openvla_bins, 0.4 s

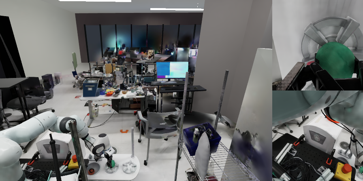R -236 708 1373, 17 92 34, -5 -34 94, 55. Camera 799, 0 -94 -34

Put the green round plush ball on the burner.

128 129 129 128 128 129 64
